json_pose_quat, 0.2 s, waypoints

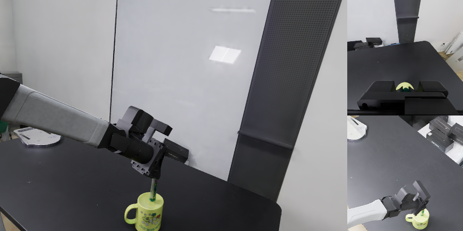R 408 -78 189, 80 -21 -56, -25 -97 0, 14. Camera -99 -365 559, 86 43 -28, 48 -87 14
{"arm": {"position": [0.408, -0.078, 0.189], "rotation": [0.060, 0.875, -0.113, 0.467], "gripper": 0.014}}

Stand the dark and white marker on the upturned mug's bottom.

{"arm": {"position": [0.403, -0.077, 0.187], "rotation": [0.058, 0.878, -0.112, 0.462], "gripper": 0.000}}
